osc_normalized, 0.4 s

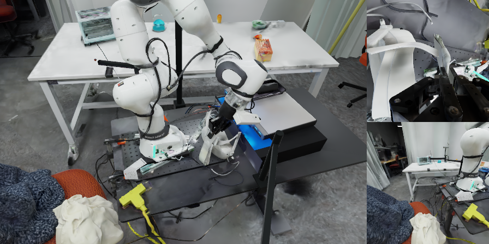R 234 -109 146, -48 -3 -88, -84 -27 47, 10. Camera -73 -768 888, 20 71 -68, 96 -27 0

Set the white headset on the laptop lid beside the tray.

[-0.030, -0.024, 0.344, 0.000, 0.000, 0.000, 0.99]
